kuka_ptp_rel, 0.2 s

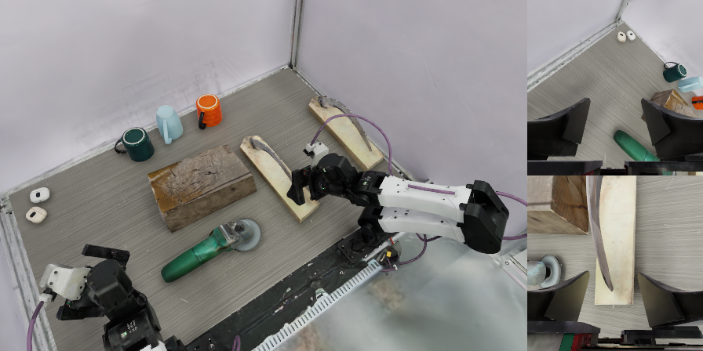R joints 25 39 13 -10 10 24, 222 -220 73, 79 17 -59, 4 -97 -22, 88. L joints -1 31 30 -23 -26 -36, 245 355 205, 84 42 -36, 54 -74 39, 88. Camera -163 177 969, 45 -31 -84, -56 -83 0

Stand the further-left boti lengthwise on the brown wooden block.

R: PTP_REL {A1 -0.04, A2 0.13, A3 0.06, A4 0.14, A5 0.00, A6 -0.07}
